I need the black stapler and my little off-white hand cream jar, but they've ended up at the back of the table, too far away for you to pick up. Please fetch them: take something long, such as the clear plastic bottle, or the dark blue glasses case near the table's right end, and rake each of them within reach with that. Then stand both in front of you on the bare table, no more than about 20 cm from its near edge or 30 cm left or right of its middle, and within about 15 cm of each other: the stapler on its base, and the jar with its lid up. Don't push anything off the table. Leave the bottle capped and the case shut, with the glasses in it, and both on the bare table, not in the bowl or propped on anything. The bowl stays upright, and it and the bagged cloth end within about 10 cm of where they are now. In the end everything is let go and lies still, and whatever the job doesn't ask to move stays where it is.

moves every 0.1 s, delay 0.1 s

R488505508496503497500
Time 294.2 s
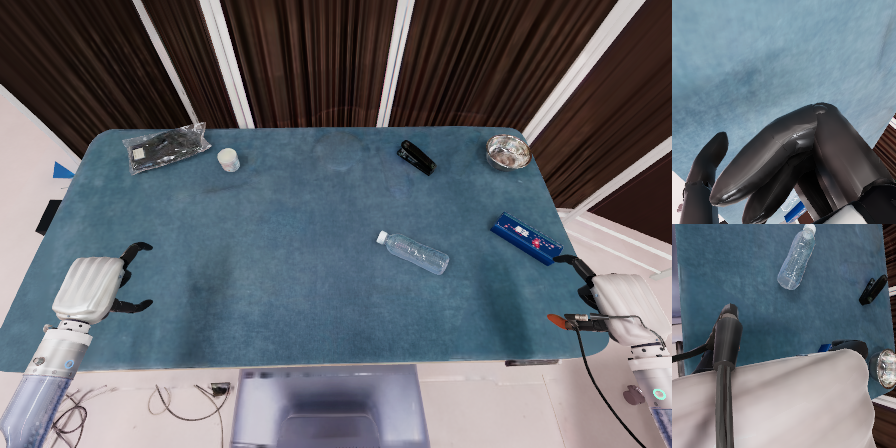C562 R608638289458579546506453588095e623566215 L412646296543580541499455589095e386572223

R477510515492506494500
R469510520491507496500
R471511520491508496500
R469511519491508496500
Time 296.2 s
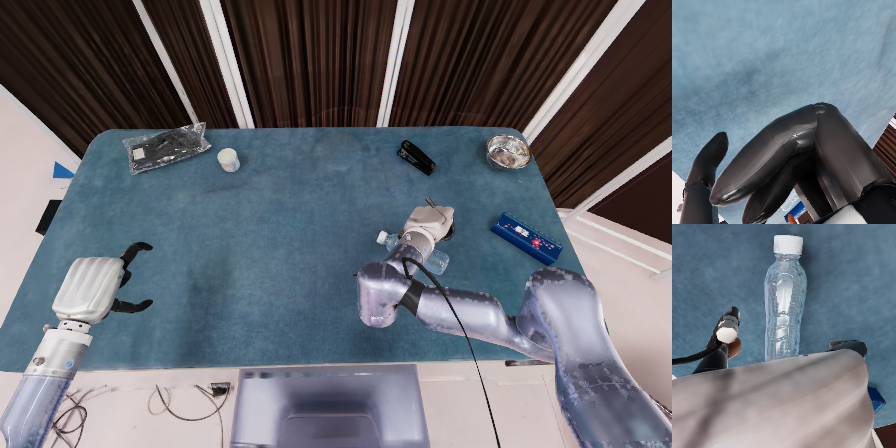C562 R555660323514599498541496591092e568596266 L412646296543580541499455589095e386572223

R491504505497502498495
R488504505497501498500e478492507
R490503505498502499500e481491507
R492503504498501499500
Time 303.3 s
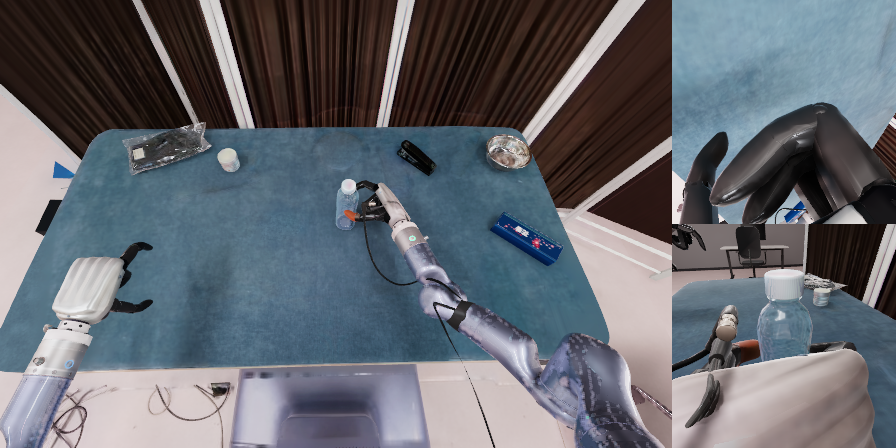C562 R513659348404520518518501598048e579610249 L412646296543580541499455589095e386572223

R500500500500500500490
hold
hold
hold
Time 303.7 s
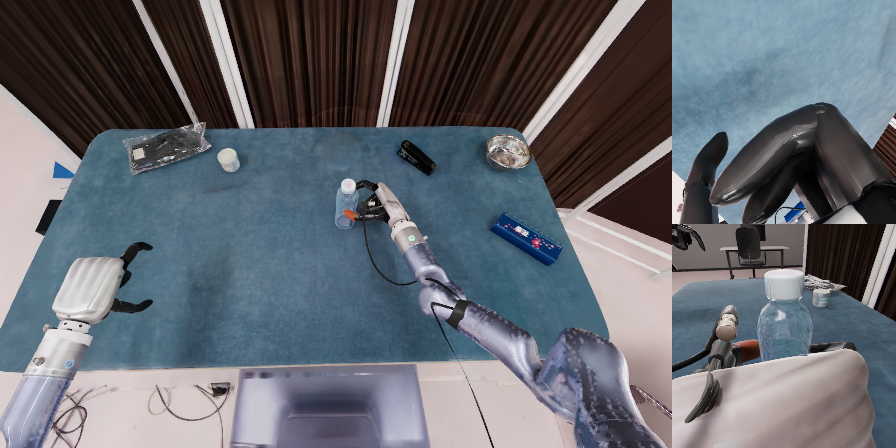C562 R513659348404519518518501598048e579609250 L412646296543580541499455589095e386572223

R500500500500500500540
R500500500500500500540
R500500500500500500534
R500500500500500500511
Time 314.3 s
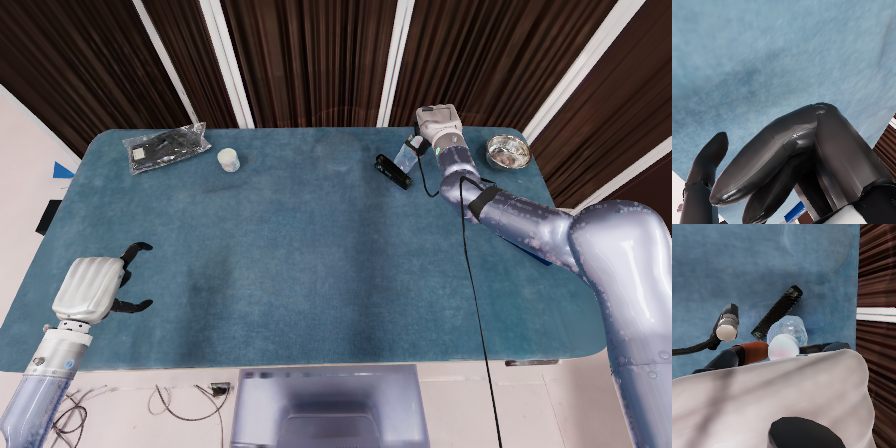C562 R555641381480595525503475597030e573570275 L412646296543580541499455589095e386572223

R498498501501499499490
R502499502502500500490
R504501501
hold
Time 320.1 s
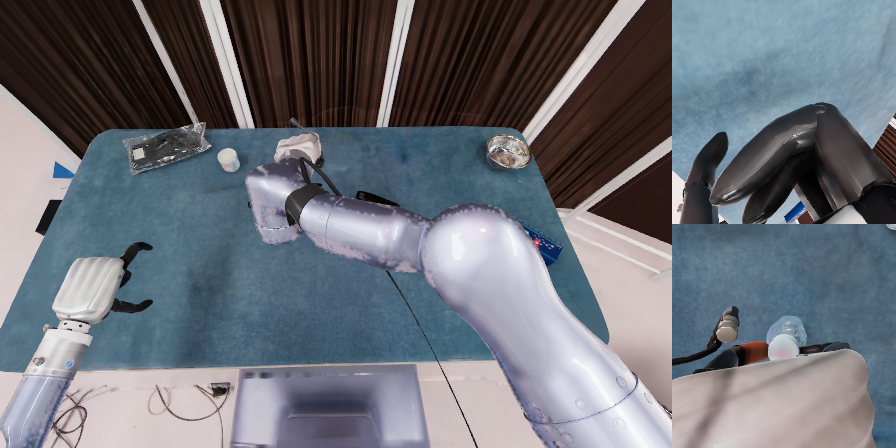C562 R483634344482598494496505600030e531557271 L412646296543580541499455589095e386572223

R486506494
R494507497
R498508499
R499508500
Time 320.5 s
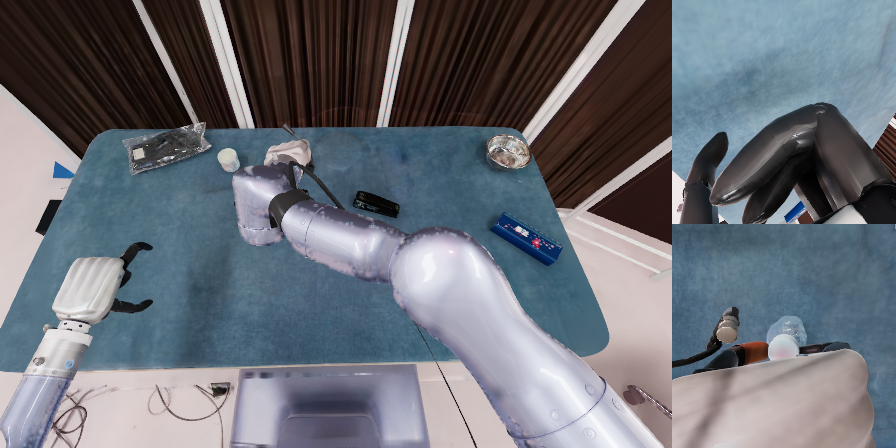C562 R478637342481598491496508600030e526560268 L412646296543580541499455589095e386572223

R500508501
R500508500
R500508500
R501506501
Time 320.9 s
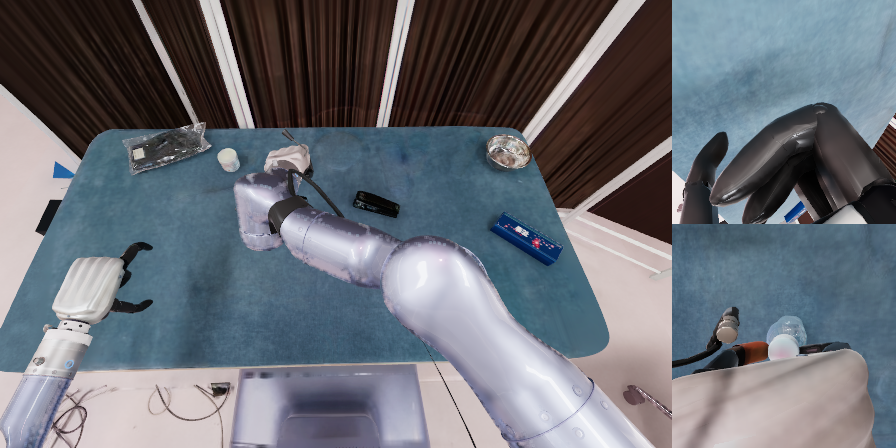C562 R478640342481598491496508600030e525563268 L412646296543580541499455589095e386572223

R501504500
hold
hold
hold
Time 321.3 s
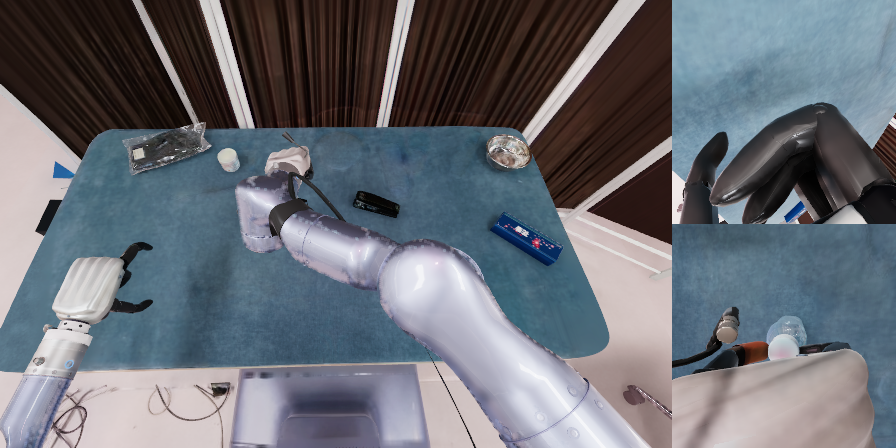C562 R478641342481598491496508600030e525564267 L412646296543580541499455589095e386572223

hold
R501500500500500500524
R501500500500500500524
R501499501500500500520
R501498502500500500506
R500499501
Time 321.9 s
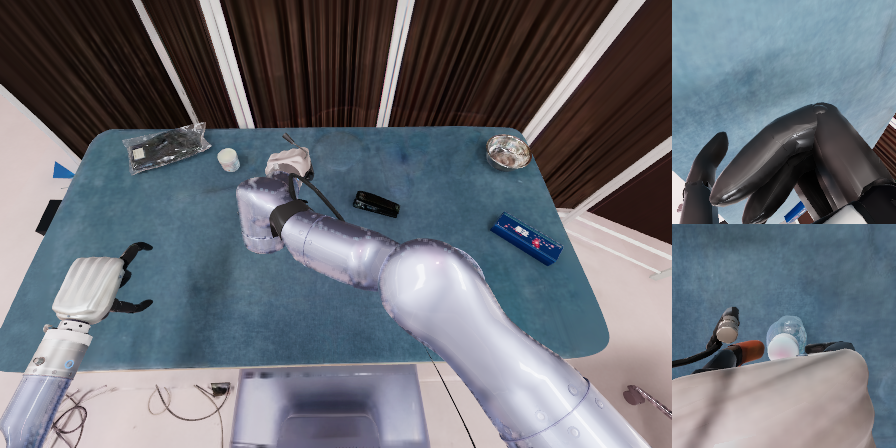C562 R478641342481598491496508600043e525564267 L412646296543580541499455589095e386572223

hold
hold
R500487500500500500512
R500473500500500500512
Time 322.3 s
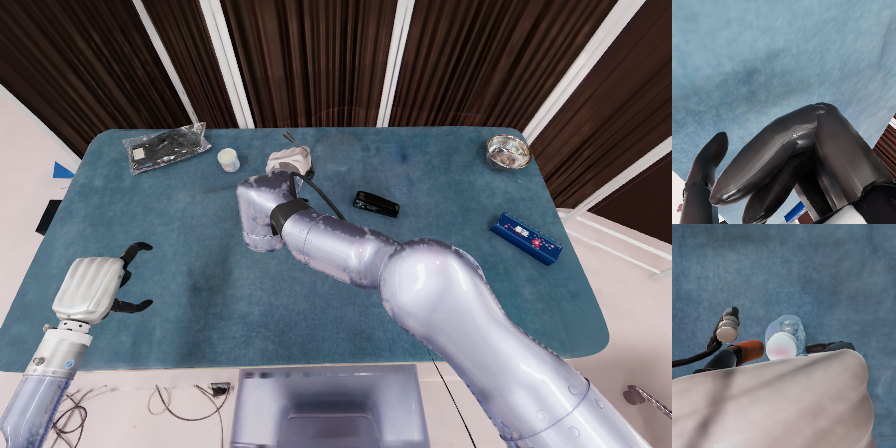C562 R478641342481598491496509600045e526563268 L412646296543580541499455589095e386572223

R511476504501502501512
R520490506502504502509
R530507507502505501506
R531513509503505500500
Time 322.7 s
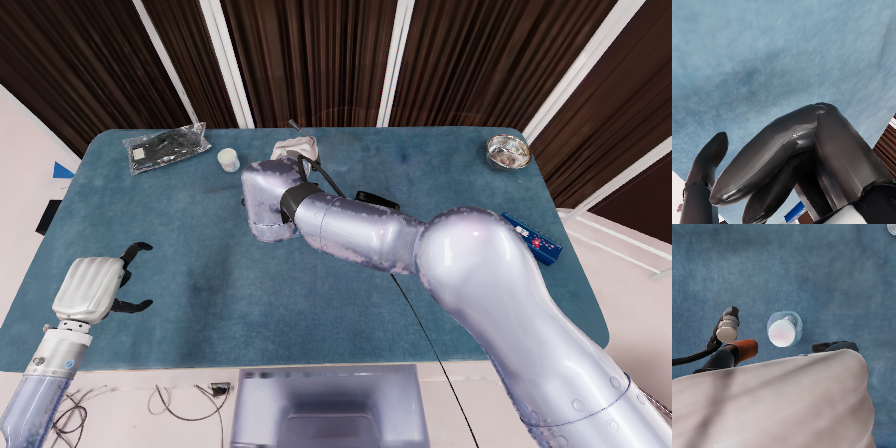C562 R482634344478597493499507600057e531558271 L412646296543580541499455589095e386572223

R531517508502505500500
R530516508503505501500
R531516508503505501500
R531517508503504500500
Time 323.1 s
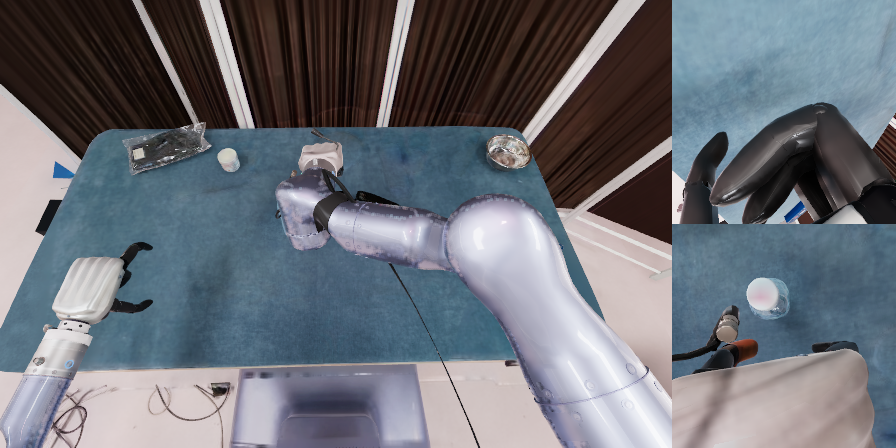C562 R494641347475597498506504600057e538560274 L412646296543580541499455589095e386572223

R531517508503504501500
R530517507503505501500
R530517508502505501500
R529518507502504501500
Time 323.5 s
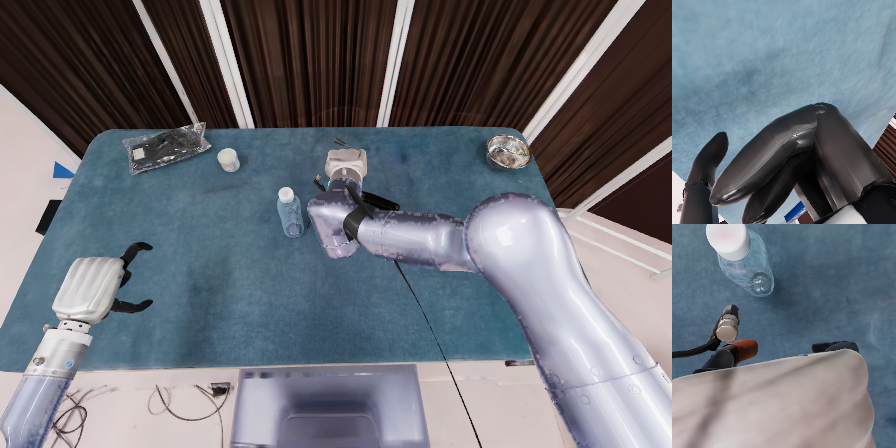C562 R505647351472596504513500599057e545564276 L412646296543580541499455589095e386572223

R528520506502504501500
R528520505502504501500
R528519505502504501500
R529519506503505501500
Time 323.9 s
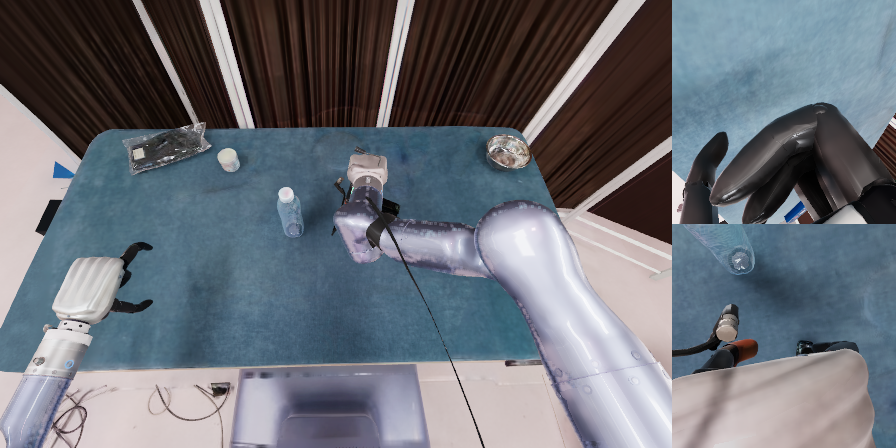C562 R517654354470595509520497598057e550569276 L412646296543580541499455589095e386572223

R525517506502504501500
R522516504501503501500
R517512504502503501500
R510508501
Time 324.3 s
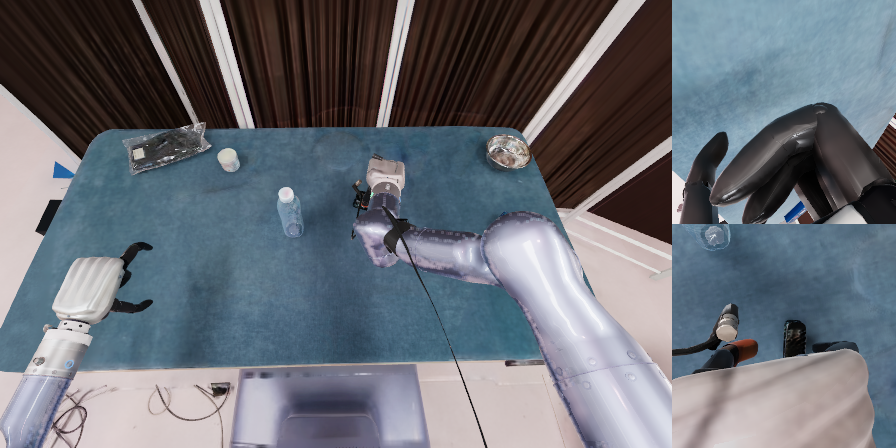C562 R526660357468594514526495596057e554574276 L412646296543580541499455589095e386572223

R507506500
R508506502501501500500
R509507502
R507506500500501500500
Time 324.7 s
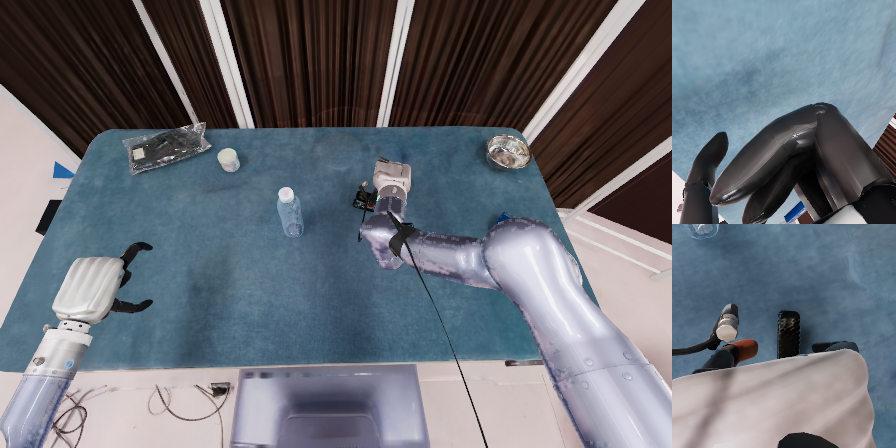C562 R530662358468594516528493596057e555576275 L412646296543580541499455589095e386572223

R506505500
R506505501500501500500
R506506501501501501500
R505505501
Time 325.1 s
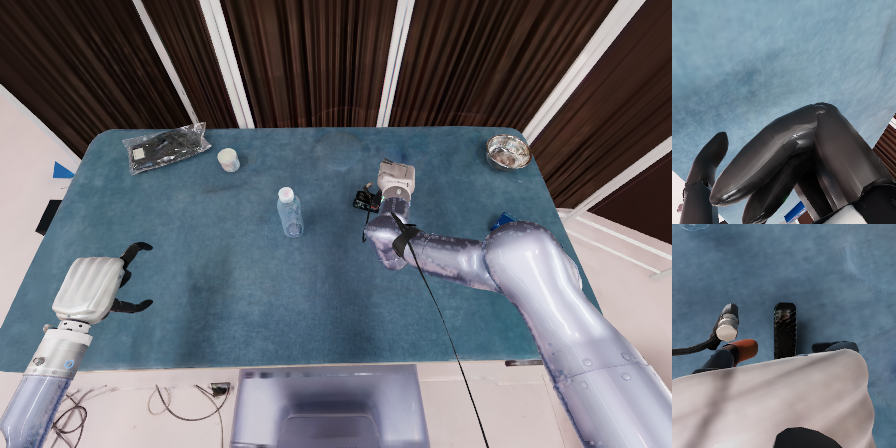C562 R532664358468593517529493595057e556578275 L412646296543580541499455589095e386572223

R503503500
hold
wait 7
R501510500
R501519500
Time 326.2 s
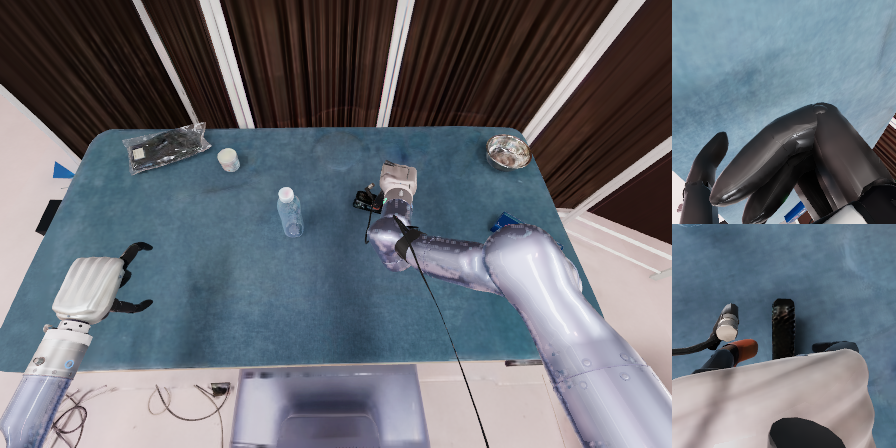C562 R534665359468593517530492595057e556579274 L412646296543580541499455589095e386572223

R500522498
R499519498
R500513499
R500511499
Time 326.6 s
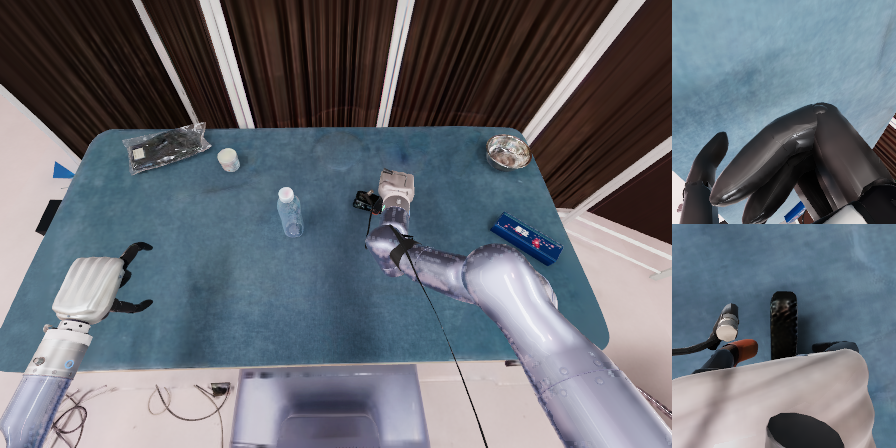C562 R534673359468593517529493595057e554586272 L412646296543580541499455589095e386572223

R500505500500500500460
R500502499499500500460
R500500500500500500462
R500500500500500500478
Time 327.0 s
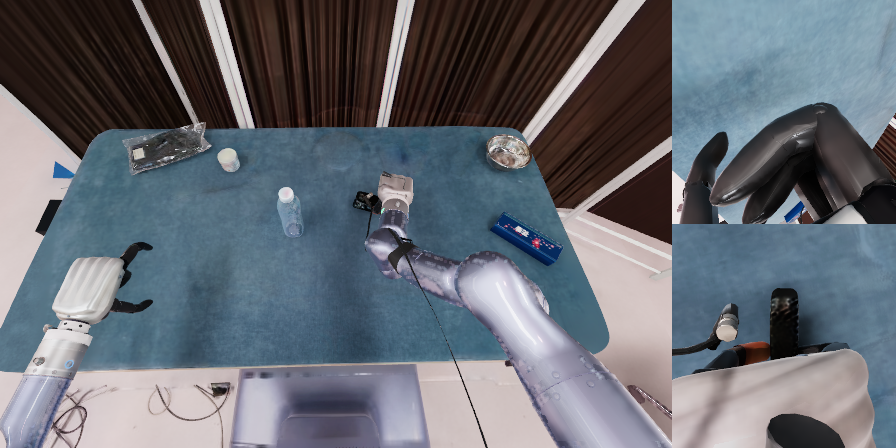C562 R534675358468593517529493595026e553588271 L412646296543580541499455589095e386572223

R500500500500500500478
R500500500500500500478
R498488496
R496476491500498500490
R494478485501495500490
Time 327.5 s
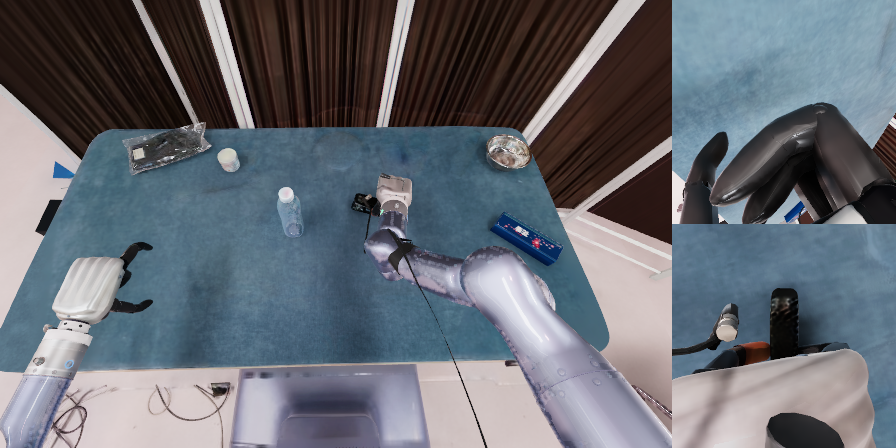C562 R532673356467593515528494596026e555585272 L412646296543580541499455589095e386572223

R493488479502493499490
R489499470500492499490
R488498471501492499490
R489496472502492499490
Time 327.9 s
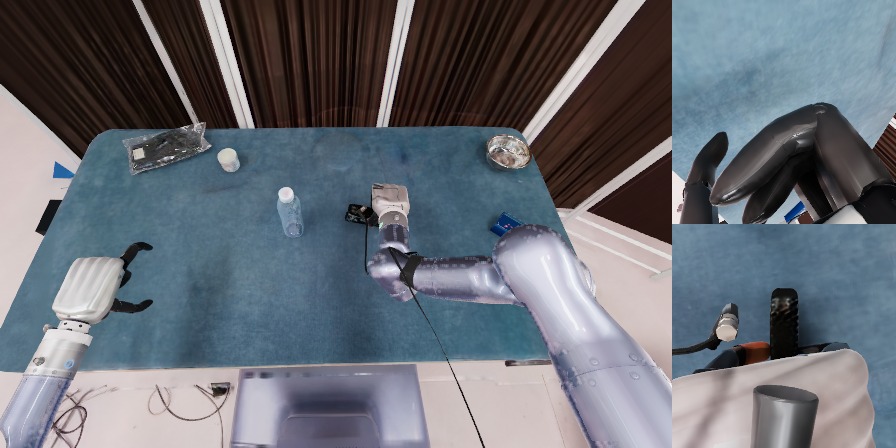C562 R528670345466593512518494598026e561579275 L412646296543580541499455589095e386572223

R488497471501491500490
R488497472501491500490
R489497473501492499490
R488497471501492499490
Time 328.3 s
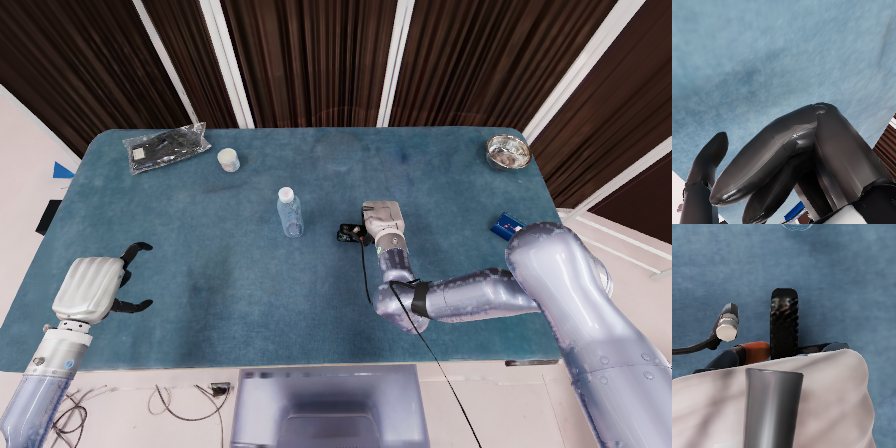C562 R522670332465593507505494600026e564578275 L412646296543580541499455589095e386572223

R487497471501492500490
R487498471501492500490
R486498471501492500490
R485499469501491501490
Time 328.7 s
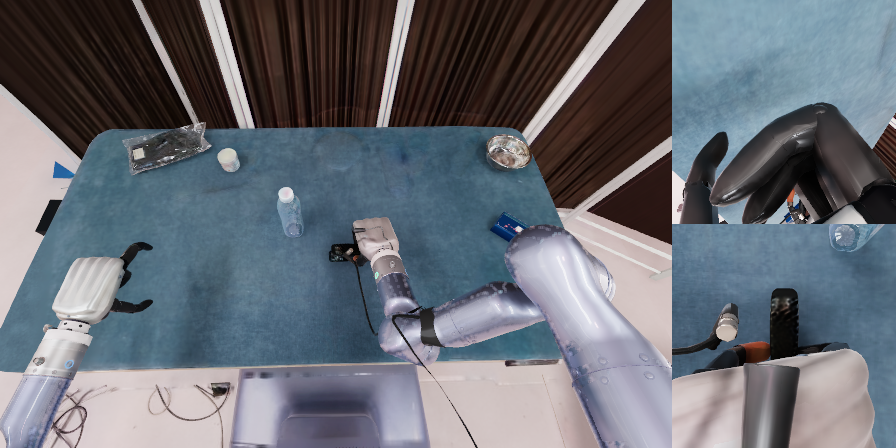C562 R517669319465593504494494600026e564579274 L412646296543580541499455589095e386572223

R485499469501491501490
R486499469500491500490
R485499471500492500490
R491499483501495500490
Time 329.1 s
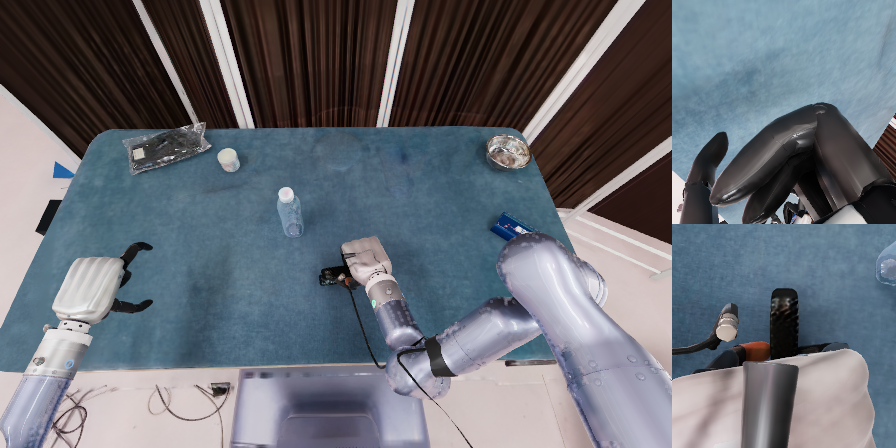C562 R512669306464593499481494598026e564581274 L412646296543580541499455589095e386572223

R492499485501495500490
R492499485501495500490
R491500483500495500490
R493500488500497500490
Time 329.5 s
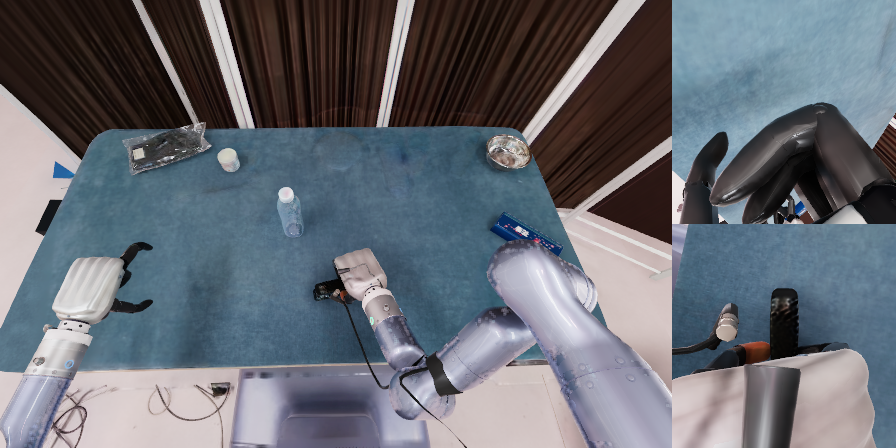C562 R509670299464593497474494596026e562583273 L412646296543580541499455589095e386572223

R496503494
R497506497
R499507499501499500490
R499507499
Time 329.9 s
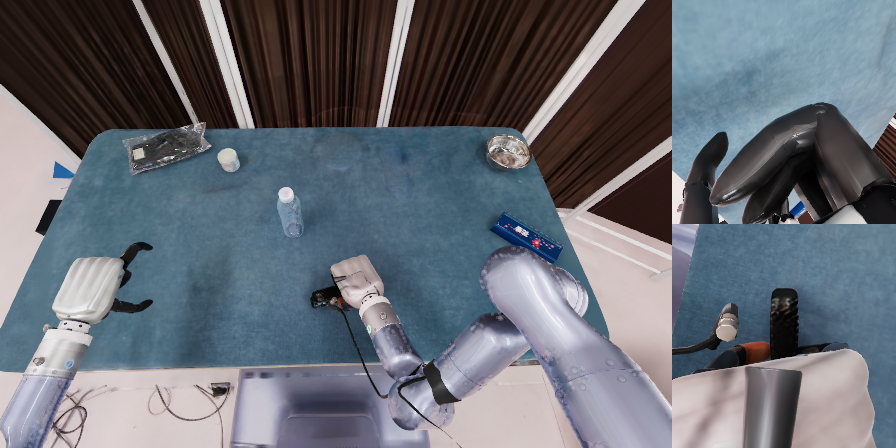C562 R507671297465593496472494596026e561586272 L412646296543580541499455589095e386572223

R499507498
R498507498
R498505499
R499502500
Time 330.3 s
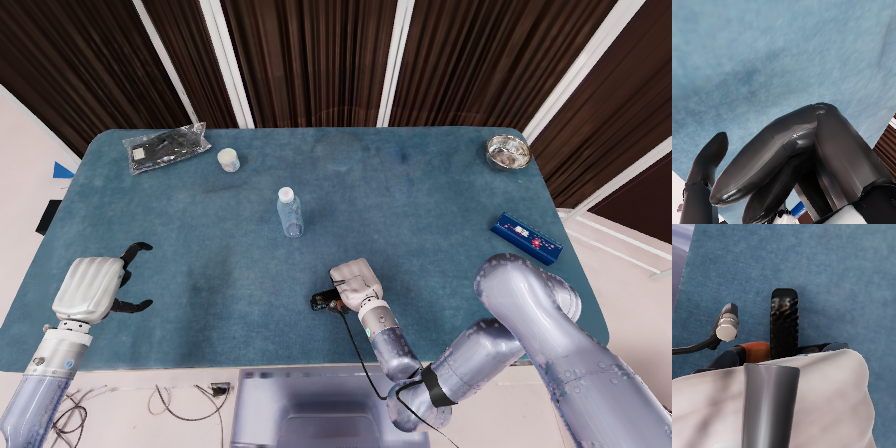C562 R507674296465593496472493596026e561588271 L412646296543580541499455589095e386572223

hold
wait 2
R500500500500500500527
R500500500500500500527
R500500500500500500520
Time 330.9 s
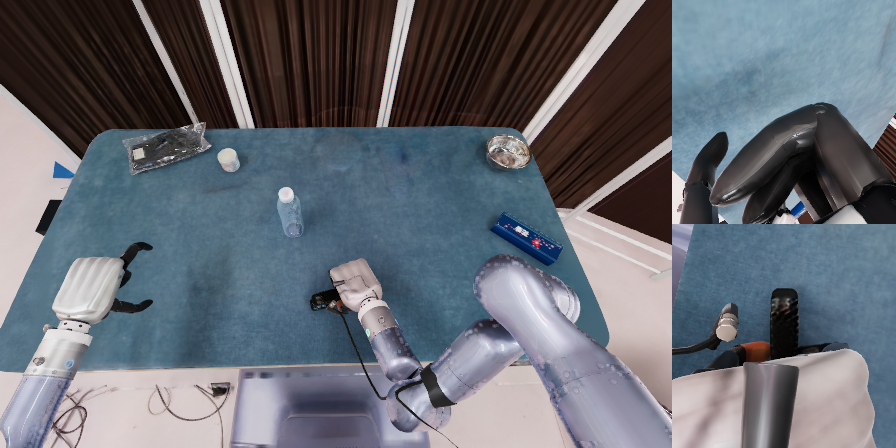C562 R507674296464593496472493596033e561588271 L412646296543580541499455589095e386572223

R500500500500500500506
hold
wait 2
R500486500500499501511 L512498508497499501500
R500473500500499501511 L524495516493498502500
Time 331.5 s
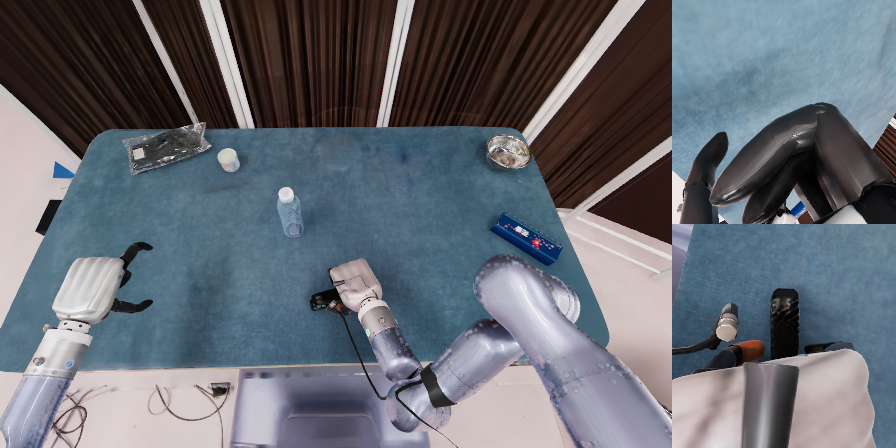C562 R507674295464593496471494596044e561587271 L412646297542581541499456590095e387571224

R508468506501502499513 L534491521492499501495
R516472509501504498510 L534491521492499501495
R525482511501505496508 L534492520492499501495
R530489513501506496505 L535491520492499501500
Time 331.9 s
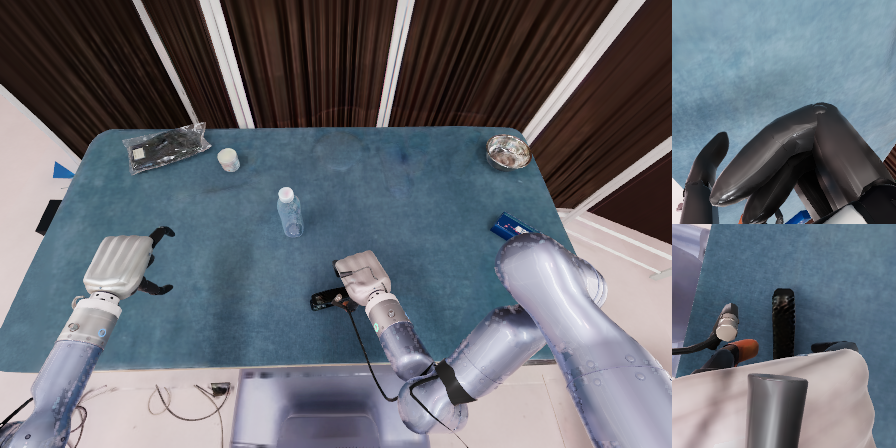C562 R511664297466594497474494596056e564580274 L423644304537587532498466594092e389567233

R532493512500507496505 L535491520492499502500
R533494513500507495505 L535491521492499502500
R533494512500506495506 L535491521492499501494
R533493512500506495505 L535491521492499501494
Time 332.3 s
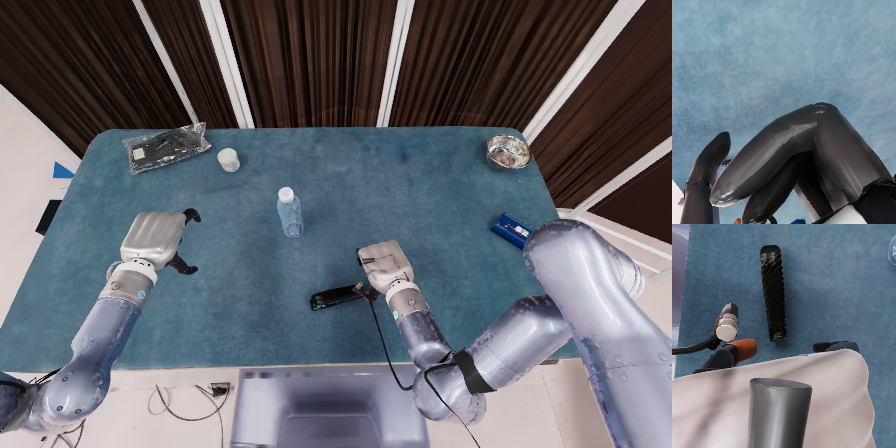C562 R523661302471596500482495598060e570575275 L434642313533592522496478597088e395562246

R533494512500506495505 L535491521492499502495
R533494512501506495505 L535490521492499502500
R533494511500506495506 L535490522493499502500
R533494511500506495505 L534491522493499502500
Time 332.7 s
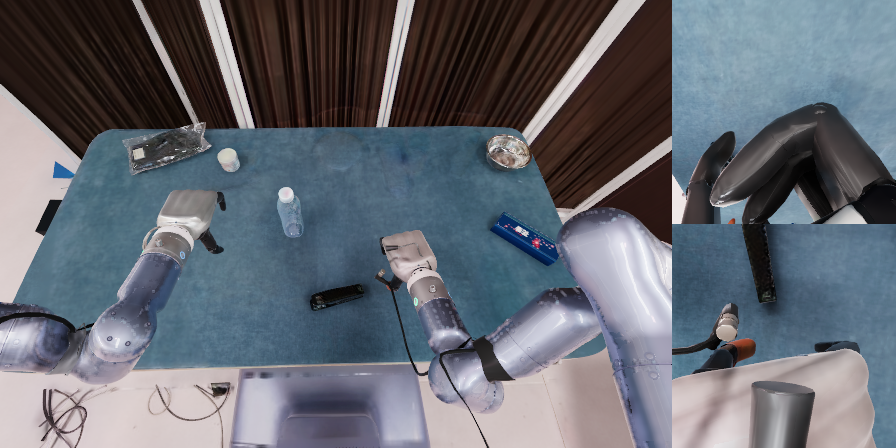C562 R536658307478597502490495599063e575570275 L447639321530595511493490599082e407556258

R533494511500506496505 L534491522493499502495
R532494511500506496505 L535491522492499502495
R533494511500507495505 L535491522492499502495
R533494511500507495505 L535491521493499501500
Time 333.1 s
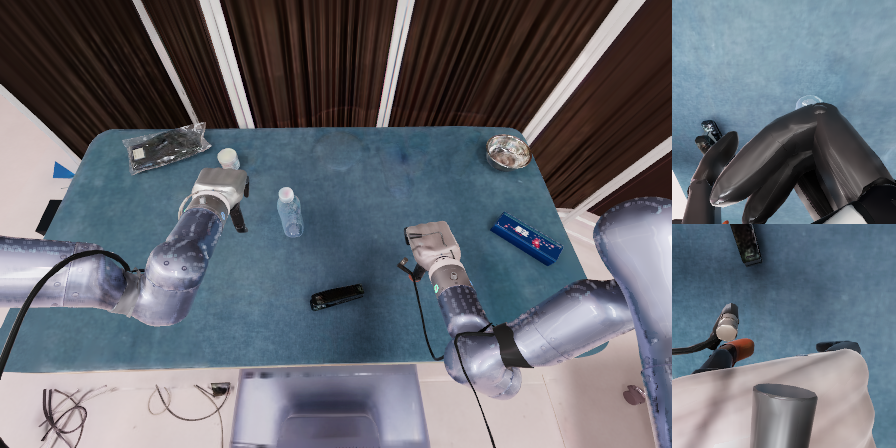C562 R549656312484599504498496600066e580565274 L458637329525597500492502600076e421550267

R533494512500506496505 L535492521493498501500
R532494512501506496505 L535493521492498502500
R533494511501506495506 L536492521492498501494
R532494511500506495505 L535493521493497500494
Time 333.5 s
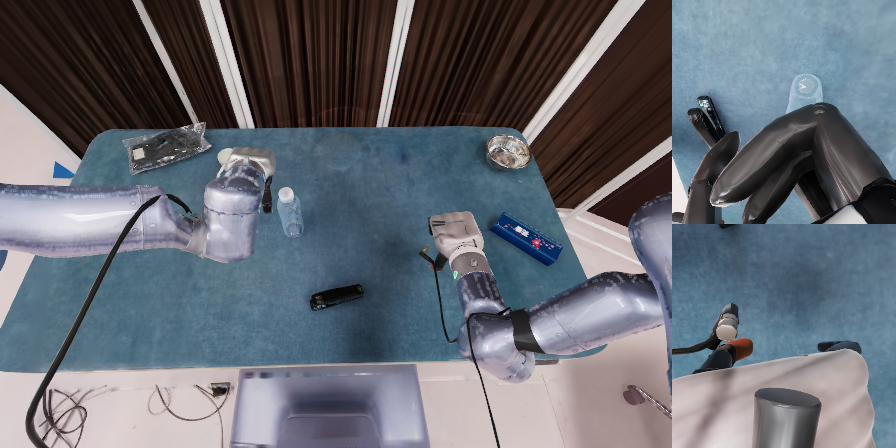C562 R561654316490599506506495600069e584560273 L470634338521597489489514598073e435548271

R521495507500504497500 L523496513496498500500
R518496506500504497505 L511499504
R519497506500504497505
R521495508500504497500
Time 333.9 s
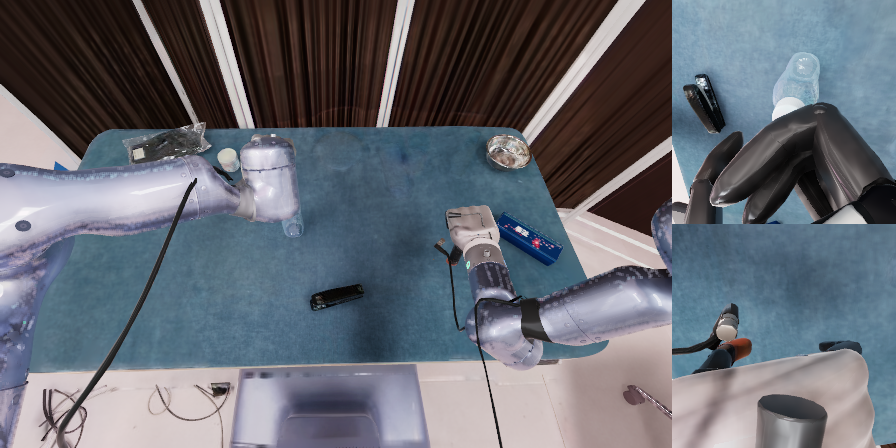C562 R570653320496600506512494599072e586557272 L477632342521596484487518597068e445549273

R512497504
R510497504500502499500
R510498504
R512497504501502498500
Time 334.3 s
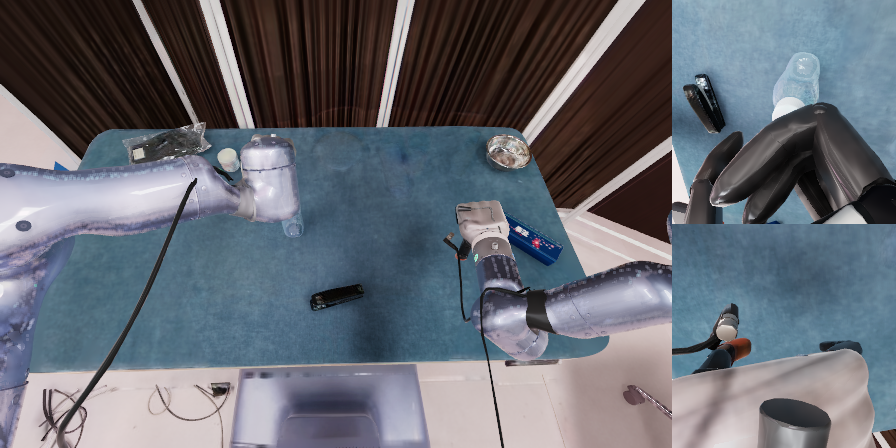C562 R575652322498600506515494599072e587556271 L477632342521596484487519597068e445549273

R510498503
R508498503500502499500
R508498502
R507497503500502499500
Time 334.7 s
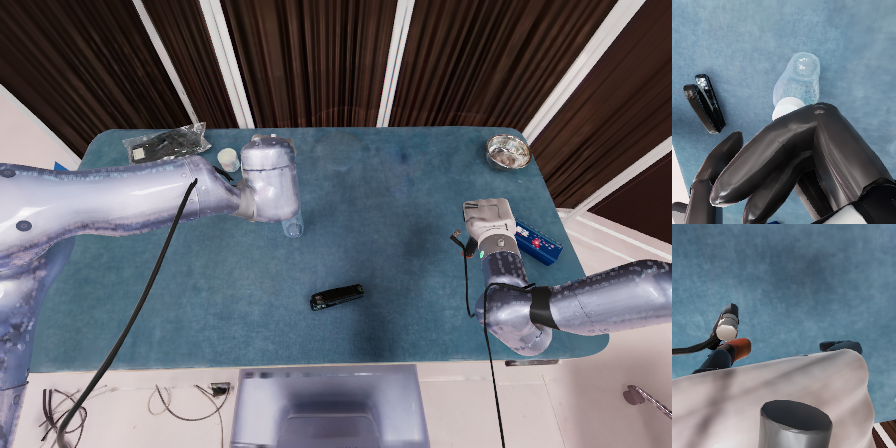C562 R579651323500600506517494598072e587555271 L477632342521596484487519597068e445549273

R507497503
R504498502
R501498502
hold
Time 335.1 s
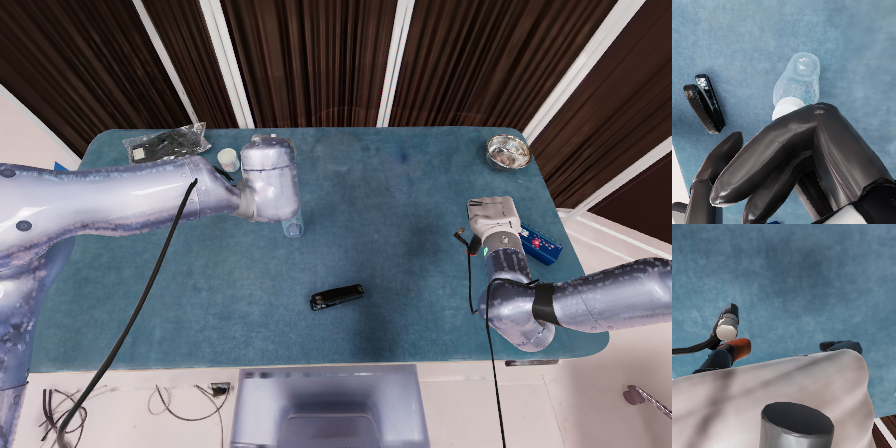C562 R580651323501600506519494598072e588554271 L477632342521596484487519597068e445549273

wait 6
L500508500
L500517499
L499520498
L498519498
